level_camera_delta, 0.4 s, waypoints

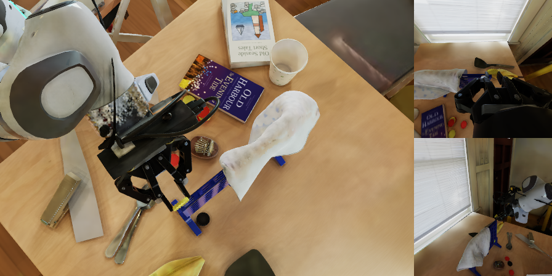R -52 661 71, 41 68 -60, -79 -5 -60, 30. Camera 941, 0 97 26, 100 0 0

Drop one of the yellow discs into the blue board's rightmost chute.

R515507509504497496470
